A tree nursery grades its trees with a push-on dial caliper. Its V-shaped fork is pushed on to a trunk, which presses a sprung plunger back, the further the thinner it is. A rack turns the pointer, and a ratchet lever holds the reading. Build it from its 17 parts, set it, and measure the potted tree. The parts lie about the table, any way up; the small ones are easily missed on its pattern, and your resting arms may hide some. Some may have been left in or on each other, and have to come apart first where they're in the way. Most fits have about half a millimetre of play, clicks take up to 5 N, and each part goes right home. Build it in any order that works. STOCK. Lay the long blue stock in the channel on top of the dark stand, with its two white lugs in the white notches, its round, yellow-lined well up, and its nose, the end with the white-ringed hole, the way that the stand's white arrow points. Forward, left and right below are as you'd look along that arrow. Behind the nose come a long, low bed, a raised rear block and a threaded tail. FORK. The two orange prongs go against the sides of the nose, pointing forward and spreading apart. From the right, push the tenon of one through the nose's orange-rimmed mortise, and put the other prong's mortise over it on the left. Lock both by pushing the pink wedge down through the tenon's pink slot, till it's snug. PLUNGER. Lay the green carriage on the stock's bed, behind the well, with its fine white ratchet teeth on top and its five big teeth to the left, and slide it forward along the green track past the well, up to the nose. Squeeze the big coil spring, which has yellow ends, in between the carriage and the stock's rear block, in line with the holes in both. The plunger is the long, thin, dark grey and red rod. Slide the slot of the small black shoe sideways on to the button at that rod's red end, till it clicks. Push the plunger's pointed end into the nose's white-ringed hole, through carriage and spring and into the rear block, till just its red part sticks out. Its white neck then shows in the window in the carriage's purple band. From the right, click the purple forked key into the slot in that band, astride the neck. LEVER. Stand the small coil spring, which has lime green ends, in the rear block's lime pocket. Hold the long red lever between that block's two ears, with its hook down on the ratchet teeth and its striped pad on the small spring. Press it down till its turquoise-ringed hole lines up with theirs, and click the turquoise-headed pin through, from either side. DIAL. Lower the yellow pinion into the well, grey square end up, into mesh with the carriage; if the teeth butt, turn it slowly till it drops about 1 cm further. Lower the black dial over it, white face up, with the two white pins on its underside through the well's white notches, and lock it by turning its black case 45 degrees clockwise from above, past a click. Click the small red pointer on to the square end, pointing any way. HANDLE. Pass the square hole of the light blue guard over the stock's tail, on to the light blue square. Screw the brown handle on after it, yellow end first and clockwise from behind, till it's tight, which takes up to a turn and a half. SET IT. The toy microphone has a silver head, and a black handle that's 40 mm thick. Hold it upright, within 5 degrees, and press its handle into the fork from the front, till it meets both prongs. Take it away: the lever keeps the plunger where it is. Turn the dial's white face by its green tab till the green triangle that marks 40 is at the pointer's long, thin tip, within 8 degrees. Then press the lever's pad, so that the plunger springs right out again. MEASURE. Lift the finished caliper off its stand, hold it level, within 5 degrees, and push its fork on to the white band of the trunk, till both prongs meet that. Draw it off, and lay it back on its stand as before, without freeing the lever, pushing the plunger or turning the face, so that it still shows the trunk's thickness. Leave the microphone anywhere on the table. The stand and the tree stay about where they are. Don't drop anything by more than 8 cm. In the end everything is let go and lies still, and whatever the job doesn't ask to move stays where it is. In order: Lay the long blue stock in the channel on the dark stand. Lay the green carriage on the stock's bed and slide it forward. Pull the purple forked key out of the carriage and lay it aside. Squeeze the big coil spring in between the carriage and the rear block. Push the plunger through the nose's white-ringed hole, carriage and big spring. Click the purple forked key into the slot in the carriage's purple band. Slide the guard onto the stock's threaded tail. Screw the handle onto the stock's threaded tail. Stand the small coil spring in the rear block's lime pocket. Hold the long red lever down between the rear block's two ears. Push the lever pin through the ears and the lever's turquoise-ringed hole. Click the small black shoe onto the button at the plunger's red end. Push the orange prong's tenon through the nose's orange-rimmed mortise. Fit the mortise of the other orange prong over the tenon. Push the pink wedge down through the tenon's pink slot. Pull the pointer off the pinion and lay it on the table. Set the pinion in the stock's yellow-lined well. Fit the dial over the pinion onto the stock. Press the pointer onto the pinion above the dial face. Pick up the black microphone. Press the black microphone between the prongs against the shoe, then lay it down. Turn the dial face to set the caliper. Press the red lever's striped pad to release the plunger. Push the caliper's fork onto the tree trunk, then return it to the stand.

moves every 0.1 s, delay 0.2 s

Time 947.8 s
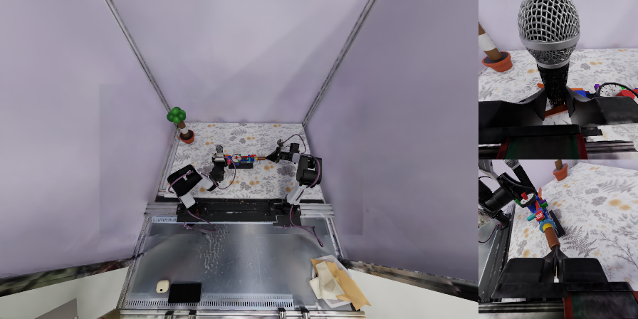C560 R547720380405514528531538587000 L468712381498498600600500502037

L512493498502506497490
L512492498502506497490
L512492498502506497490
L512492498502506497490
L512492498502506497490
L512493498502506497490
L512492498502506497490
L512492498502506497490
L512493498502506497490
L512492498502506497490
L512492498502506497490
L512492498502506497490
L512492498502506497490
L507493498501505498490
L503494499501505499490
L499495499501505500490
L494497500501504500490
L487497500501504500490
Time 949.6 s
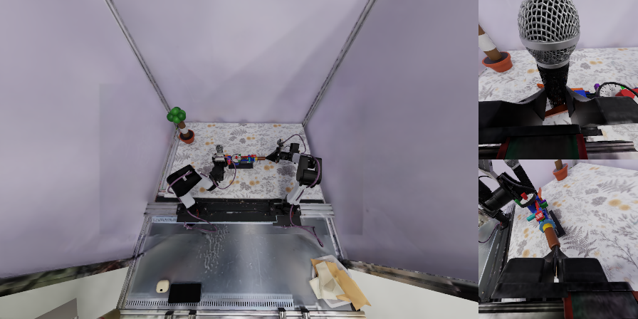C560 R547720380405514528531538587000 L468712381499498600600500501037

L480497500501504500490
L471496500
L464496501500500500490
L456498501499498501490
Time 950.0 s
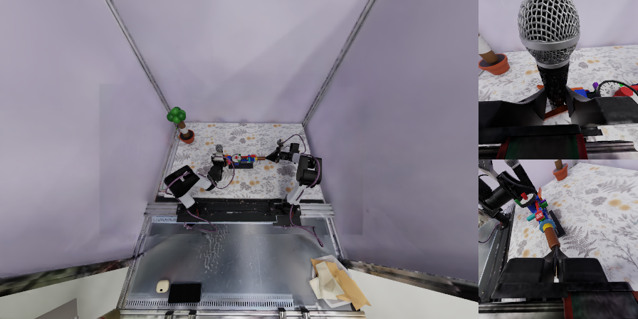C560 R547720380405514528531538587000 L467711381506498600600500494037

L450504502498496503490
L444512502495494506490
L443521502492494508490
L442532501486494509490
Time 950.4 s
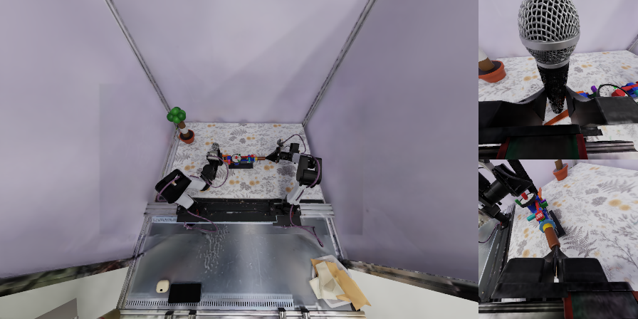C560 R547720380405514528531538587000 L462706382515494599599496485037

L441540499481494510490
L444543498475494510490
L448544496471495509490
L451539495469494508490
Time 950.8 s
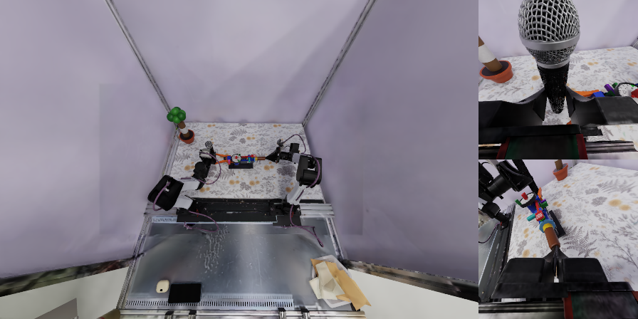C560 R547720380405514528531538587000 L451707384517500599599497483037

L453530498470493507490
L455527495469492508490
L455529491468490508490
L456531486466489509490
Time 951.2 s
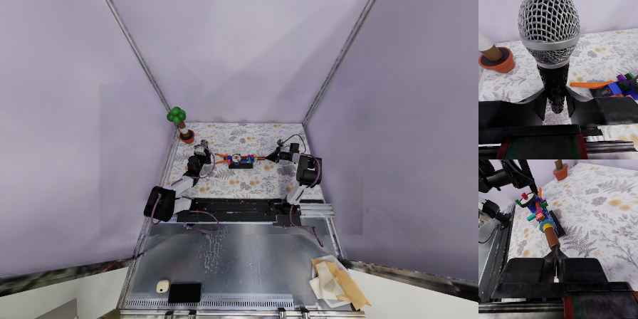C560 R547720380405514528531538587000 L442710385520521596598496481037

L457532482466489510490
L457531480466489511490
L456532479466489511490
R500501498499500500500 L456534478465490512490
